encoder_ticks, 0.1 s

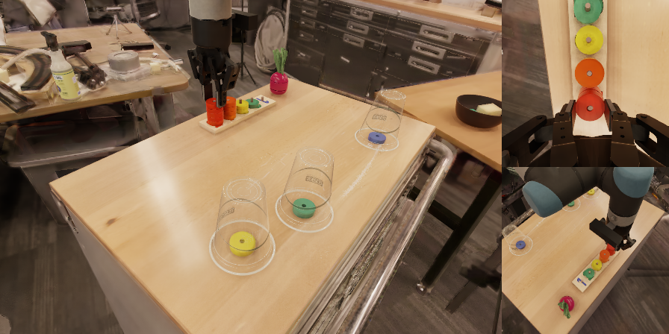R joints -187 -44 66 -111 -90 84, 780 36 76, 0 1 -100, -100 2 0, 33. Camera 332 437 349, 51 -60 -61, -75 -66 4
-83,1544,2796,780,1026,3003,33

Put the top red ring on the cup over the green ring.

-83,1544,2796,780,1026,3003,0
